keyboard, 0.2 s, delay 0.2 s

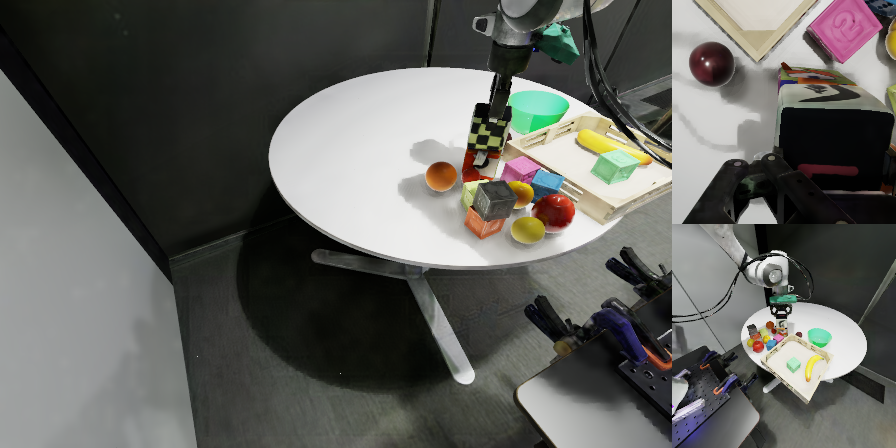R 322 390 682, 0 100 1, -35 1 -94, 68. Camera 529, -6 71 70, 100 8 0

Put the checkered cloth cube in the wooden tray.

> d17 r14 s6 q4 x40
